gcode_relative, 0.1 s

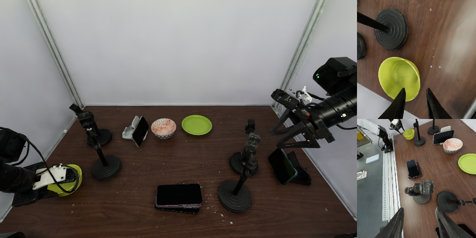R 214 -247 275, 1 72 -69, 96 -21 -20, 53. L 182 385 86, 32 -18 -93, -93 -24 -27, 35. Camera -88 6 583, 77 0 -63, 0 -100 0

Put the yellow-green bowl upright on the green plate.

T1 G91 G1 X0.0 Y0.0 Z0.0 A0.0 B0.0 C0.0 S54.3
T2 G91 G1 X2.7 Y0.1 Z-8.1 A0.0 B0.0 C0.0 S33.8
